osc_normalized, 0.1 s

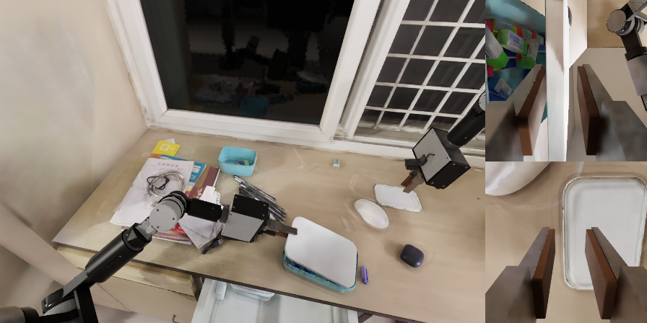R 579 -490 103, 4 13 -99, 97 -26 0, 18. L 430 -119 99, -14 -96 -25, -10 -24 97, 17. Base. Camera 134 2 629, 72 0 -69, 0 -100 0

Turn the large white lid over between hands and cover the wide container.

[0.000, 0.000, 0.000, 0.000, 0.000, 0.000, 0.53, -0.002, -0.003, -0.021, 0.087, -0.029, 0.001, 0.11, 0.000, 0.000, 0.000]
